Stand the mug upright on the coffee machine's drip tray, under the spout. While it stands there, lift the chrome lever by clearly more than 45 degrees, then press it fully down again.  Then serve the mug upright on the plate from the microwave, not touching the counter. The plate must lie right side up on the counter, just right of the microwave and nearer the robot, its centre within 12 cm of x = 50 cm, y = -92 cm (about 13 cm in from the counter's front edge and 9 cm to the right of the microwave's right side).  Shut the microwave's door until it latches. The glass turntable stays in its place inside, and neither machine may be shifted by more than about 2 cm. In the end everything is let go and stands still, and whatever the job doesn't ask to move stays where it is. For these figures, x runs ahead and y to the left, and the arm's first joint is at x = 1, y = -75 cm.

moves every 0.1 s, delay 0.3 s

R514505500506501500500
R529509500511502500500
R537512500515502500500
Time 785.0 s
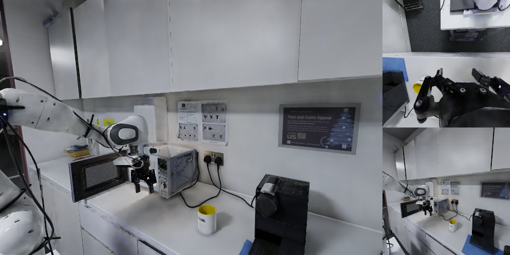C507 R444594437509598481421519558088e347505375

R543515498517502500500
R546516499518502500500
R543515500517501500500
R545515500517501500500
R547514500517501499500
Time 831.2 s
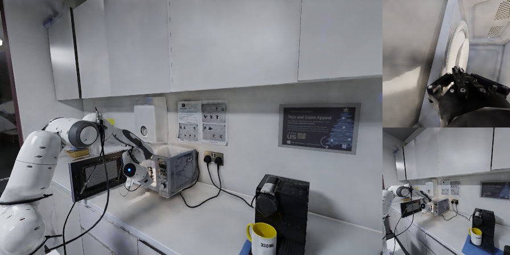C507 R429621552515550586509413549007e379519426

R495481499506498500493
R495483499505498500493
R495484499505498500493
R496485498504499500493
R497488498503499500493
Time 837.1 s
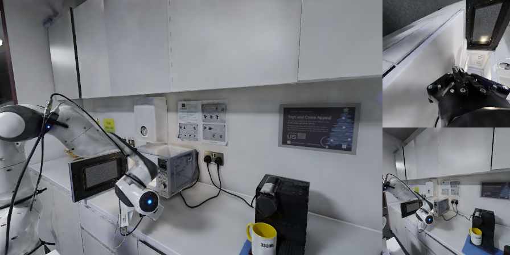C507 R428621469466548581483412545007e369506391

R528498473504505500493
R531498471504506500494
R526497476505504500494
R528499476505504500493
R530500476504503499494
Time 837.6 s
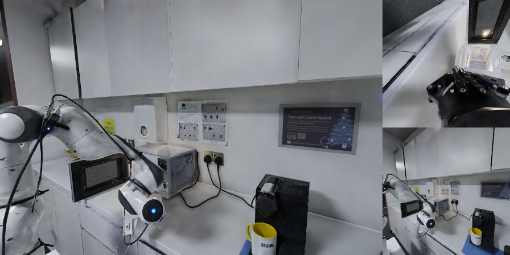C507 R438622460471549582486413546007e373507391

R530501478504503499494
R533504481503502499494
R535506484503500499494
R526505490503499500493
R526505492503498500494
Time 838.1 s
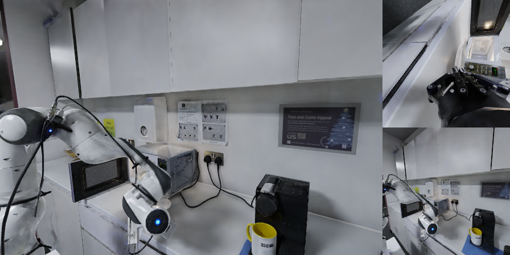C507 R451624449478548585490413547007e380509391

R523505493503498500493
R523504493503498499494
R518502493504498499494
R514502494503498499494
R510503495503498499494
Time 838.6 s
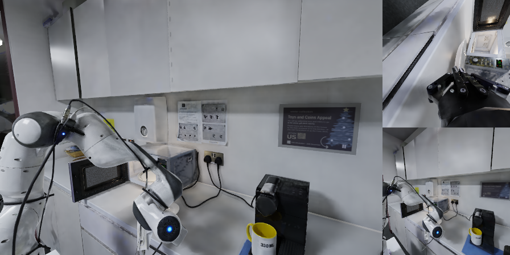C507 R461628445479549584490413548007e388512393

R508502496503498499494
R506501497503498499494
R503501498502498498494
R501502498502498498494
R500504498
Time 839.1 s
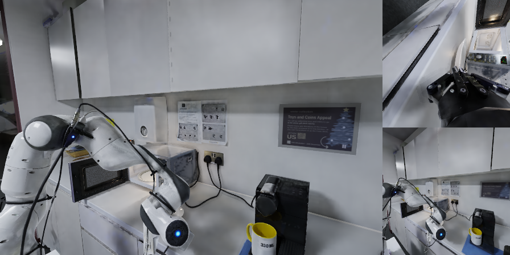C507 R466631443479550584490413549007e394515394

R499505498501499498494
R499505498
R499505498
R499505498
R499504498
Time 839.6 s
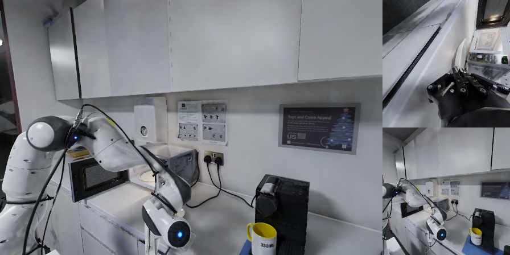C507 R467632443478550584489414549007e395516394

R499504498
R499503499
hold
hold
R500498501
R500498501
